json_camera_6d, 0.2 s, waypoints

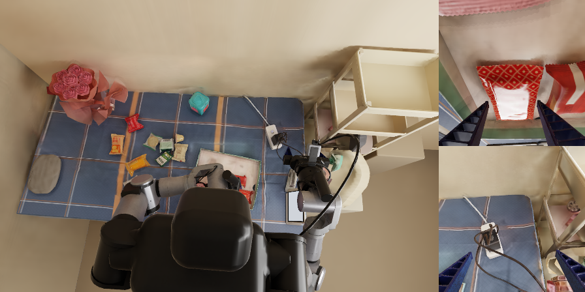R 330 11 1049, 5 -64 77, 100 7 -1, 103. L 89 225 1204, 32 35 88, 22 -93 29, 63. Camera 1234, 1 -29 -96
{"right": {"position": [0.330, 0.011, 1.049], "rotation": [0.045, -0.769, -0.637, 0.998, 0.066, -0.009], "gripper": 0.103}, "left": {"position": [0.089, 0.225, 1.204], "rotation": [-0.923, -0.102, 0.371, 0.219, -0.932, 0.289], "gripper": 0.063}}

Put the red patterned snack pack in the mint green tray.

{"right": {"position": [0.330, 0.011, 1.049], "rotation": [0.045, -0.769, -0.637, 0.998, 0.065, -0.009], "gripper": 0.103}, "left": {"position": [0.091, 0.223, 1.200], "rotation": [-0.920, -0.107, 0.377, 0.225, -0.932, 0.284], "gripper": 0.070}}
